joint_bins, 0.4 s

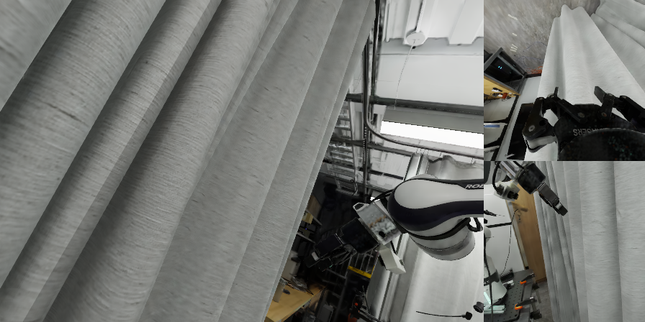R joints -5 -44 -25 -150 -4 142 -24, 414 -212 432, 57 -4 -82, 6 100 -1, 88. Camera 200 439 474, 66 -72 20, -73 -55 41

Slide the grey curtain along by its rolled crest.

148 130 97 136 137 152 102 255
